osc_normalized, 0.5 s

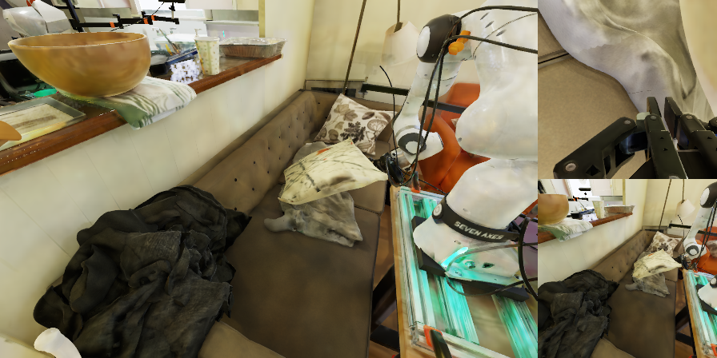R 176 -502 143, 66 -4 -75, 71 -30 64, 12. Camera 310 481 802, 28 -73 -63, -93 -37 2

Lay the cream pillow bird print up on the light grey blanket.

[0.000, 0.002, -0.002, -0.004, -0.005, 0.002, 0.32]
